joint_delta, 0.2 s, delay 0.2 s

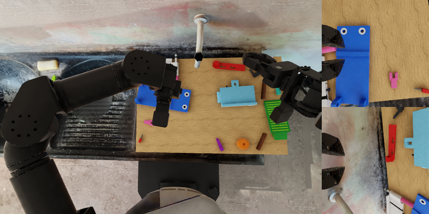R joints 72 -100 -75 -117 55 -29 23, 533 -241 237, 67 39 -63, -22 92 33, 21. L joints 73 157 65 -91 -3 -32 -66, 420 28 118, 1 0 -100, 18 98 0, 22. Camera 281 -5 890, 12 9 -99, 1 -100 -9

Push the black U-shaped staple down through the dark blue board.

R533464523597725430319501 L500500500500500500500501
